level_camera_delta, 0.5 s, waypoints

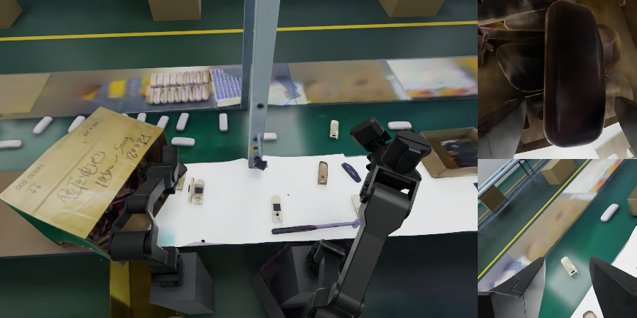R 363 520 395, 42 34 84, 67 51 -54, 32. L -288 850 440, -40 86 32, 56 -5 83, 63. Camera 894, 0 84 55, 100 0 0

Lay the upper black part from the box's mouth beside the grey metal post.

R498492495503501498501 L499500499500501500478
